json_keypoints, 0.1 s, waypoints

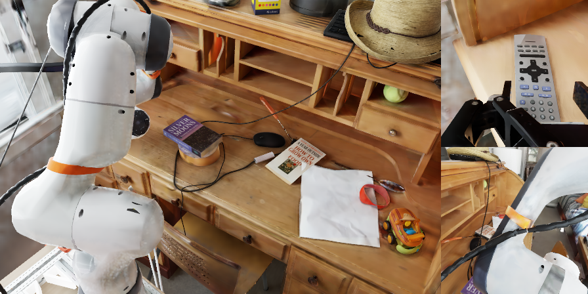R 416 504 39, 28 75 -60, 92 -38 -6, 66. Camera -191 -427 935, 57 44 -69, 62 -79 1
{"arm": {"points": [383.1, 414.2, 111.6, 376.6, 520.7, 41.8, 455.9, 487.6, 37.0]}}

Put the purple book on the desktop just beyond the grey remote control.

{"arm": {"points": [378.0, 378.2, 131.4, 377.6, 492.5, 75.0, 450.9, 451.5, 56.9]}}
